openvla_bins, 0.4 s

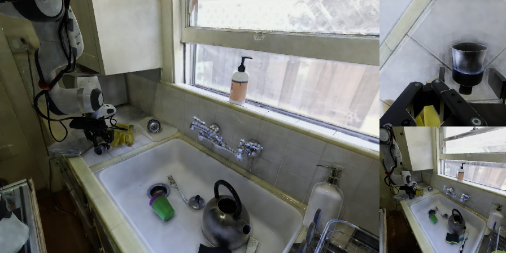R -430 99 951, -2 89 46, -99 -8 11, 60. Camera 559, 2 -89 -46

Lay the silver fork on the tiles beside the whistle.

149 92 108 128 123 124 174
